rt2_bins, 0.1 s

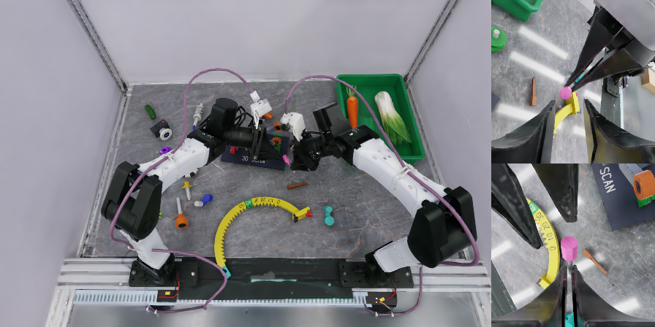R 276 -75 161, 19 68 -71, 86 -46 -21, 4. L 295 -30 195, 1 -96 -26, -78 -17 60, 29. Camera -149 24 948, 48 4 -88, 1 -100 -4

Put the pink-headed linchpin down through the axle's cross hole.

0 128 128 128 128 128 128 255 128 126 127 128 129 128 164
